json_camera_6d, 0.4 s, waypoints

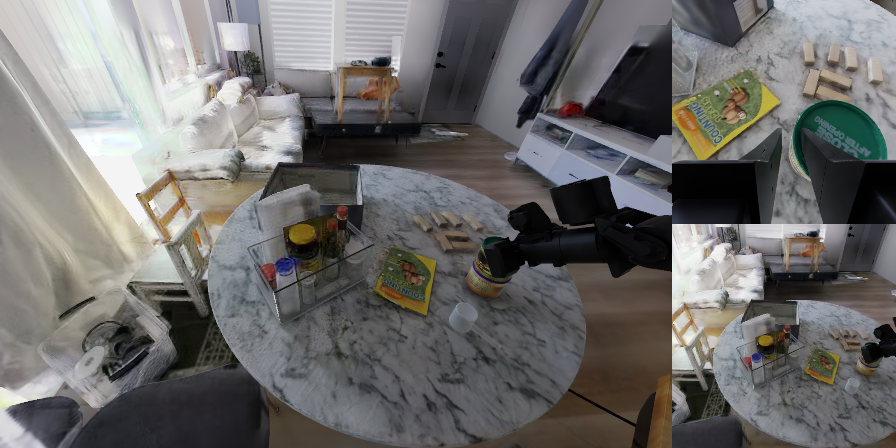R 346 60 551, -31 15 94, 91 -23 34, 17. Camera 517, 3 -79 -62
{"arm": {"position": [0.346, 0.060, 0.551], "rotation": [-0.268, -0.961, 0.068, 0.912, -0.231, 0.338], "gripper": 0.017}}

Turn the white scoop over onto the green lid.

{"arm": {"position": [0.337, 0.048, 0.471], "rotation": [-0.140, -0.921, -0.363, 0.851, -0.300, 0.431], "gripper": 0.036}}
